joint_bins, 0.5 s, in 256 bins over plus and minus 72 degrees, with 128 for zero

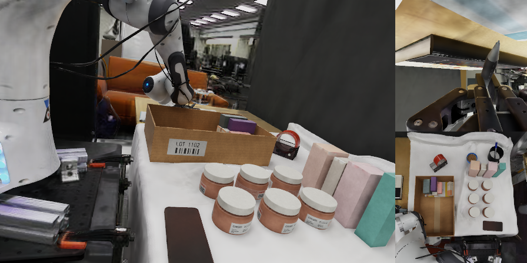R joints 49 72 11 -63 -147 153 143, 503 724 64, 68 61 -41, -67 75 0, 12. Camera 183 -450 347, 31 90 -31, 95 -27 19

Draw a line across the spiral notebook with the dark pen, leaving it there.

131 114 130 111 179 119 100 1
